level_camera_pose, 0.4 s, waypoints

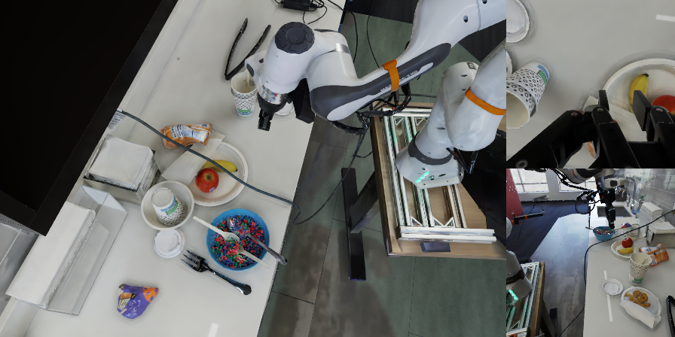R 20 805 549, -15 98 15, -19 12 -97, 30. Camera 1027, -1 90 45, 100 1 0
R505701387485598515481512403030

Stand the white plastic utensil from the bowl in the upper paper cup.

R475711350502600501460502408030
